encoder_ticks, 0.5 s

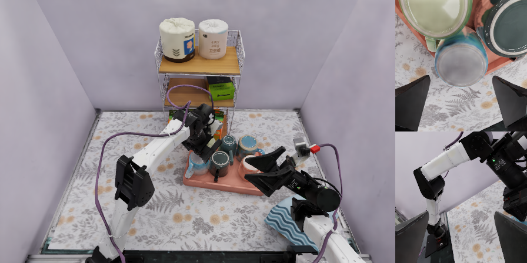R joints 0 55 21 74 -57 67, 216 -141 320, 40 85 34, 85 -21 -49, 90. L joints -37 132 133 -72 3 5, 388 12 133, 24 -22 -95, -67 -74 1, 90. Camera -97 12 862, 64 0 -77, 0 -100 0
2054,2676,2284,2889,1394,2806,90,1625,3550,3559,1230,2080,2108,90

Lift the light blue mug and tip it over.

2054,2676,2284,2889,1394,2806,90,1622,3531,3441,1348,2072,2102,90
